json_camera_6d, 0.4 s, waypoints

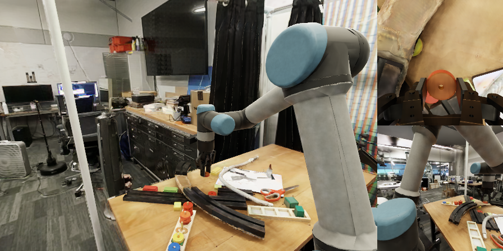R 78 208 894, 2 97 25, 65 -20 73, 33. Camera 524, -2 -97 -25
{"arm": {"position": [0.078, 0.208, 0.894], "rotation": [-0.759, -0.146, 0.634, 0.650, -0.203, 0.732], "gripper": 0.033}}

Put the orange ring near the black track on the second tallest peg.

{"arm": {"position": [0.025, 0.232, 0.805], "rotation": [-0.379, -0.229, 0.897, 0.925, -0.114, 0.362], "gripper": 0.000}}
